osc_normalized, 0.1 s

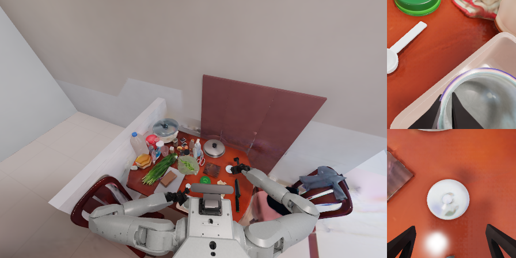R 618 -292 109, 53 22 -82, 38 -92 -1, 80. L 334 146 79, 30 -58 -76, -85 -52 7, 10. Camera -97 57 1383, 69 4 -72, 6 -100 -1

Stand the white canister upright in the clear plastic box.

[0.000, 0.000, 0.000, 0.000, 0.000, 0.000, -0.81, 0.000, 0.000, -0.021, 0.000, 0.000, 0.000, 1.00]
